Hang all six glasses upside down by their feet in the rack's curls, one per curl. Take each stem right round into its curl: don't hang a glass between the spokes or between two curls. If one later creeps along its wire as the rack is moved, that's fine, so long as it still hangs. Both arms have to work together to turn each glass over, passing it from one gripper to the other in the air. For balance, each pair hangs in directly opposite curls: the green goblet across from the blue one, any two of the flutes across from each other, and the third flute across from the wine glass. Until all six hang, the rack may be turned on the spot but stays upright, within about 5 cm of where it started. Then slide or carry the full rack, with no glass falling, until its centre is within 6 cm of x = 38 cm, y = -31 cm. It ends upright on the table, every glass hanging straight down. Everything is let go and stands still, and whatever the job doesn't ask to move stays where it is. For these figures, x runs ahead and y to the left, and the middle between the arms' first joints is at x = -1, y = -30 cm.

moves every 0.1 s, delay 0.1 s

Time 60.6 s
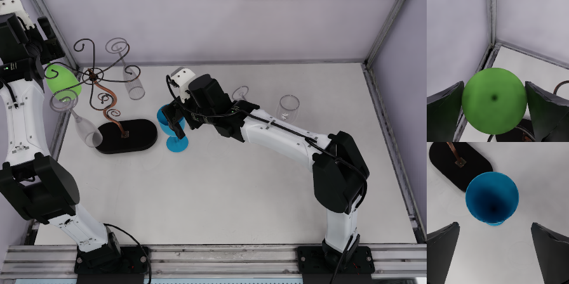C559 R474692386436551557566500575089 L381654414466535587593496538075

L499489507504503502490
L500490507503503502490
L500494505502502501490
L500498503
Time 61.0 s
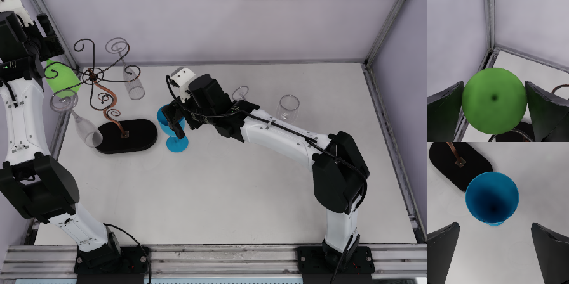C559 R474692386436551557566500575089 L381651416467532589593497536075

hold
L500502499
L499502499
L499502499
L499502499
L499502499
L499502499
L499502499
L499502499
L500502499
L500502499
L500502499
L499502499
L500502499
hold
L500502499
R498506500 L503501504499501500490
R497512501498500498500 L506501509500502500490
R493524503497499497500 L513500520500504500490
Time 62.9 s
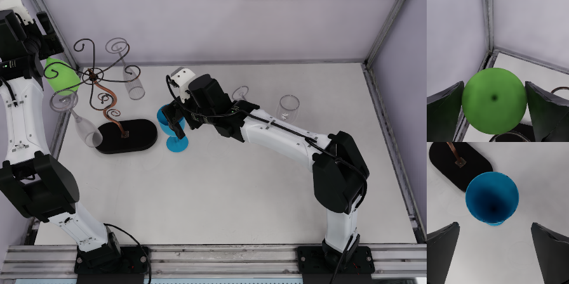C559 R474692386436552557566500575089 L381651417468531589594497535075

R489533505496499495500 L521498529501506501490
R485533507496499496500 L526493534503507501490
R482527510498499497500 L530492534503508501490
R480517511 L526491520503506501490
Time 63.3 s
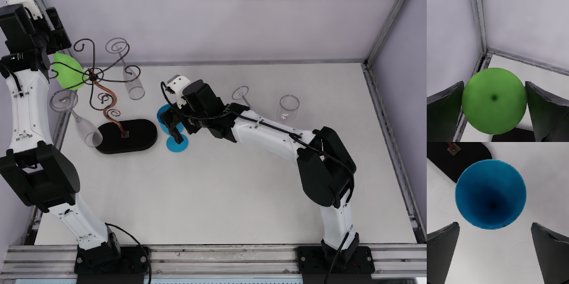C559 R472704388439558554566500575089 L385653425472532591595497531075

R479511512 L522490508502505501490
R480506511 L520491489501503500490
R482505510 L519491477
R485502509 L520492468500503500490
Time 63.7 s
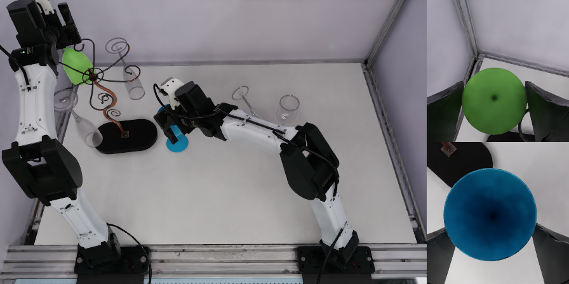C559 R467710392440560553566500575089 L391654428476532592596497526075

R486500507 L520489465
R490497504 L521486469502503500490
R492494502 L523491473502504500490
R494494500 L526496480501505500490
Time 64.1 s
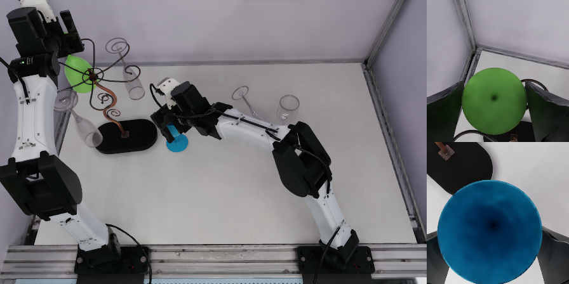C559 R464713394440560553566500575089 L395652419478532592597497525075

R494493500 L528499484500506500490
R495494500 L529497492501506500490
R495494500 L530496497501507500490
R495494500 L528496504501506500490
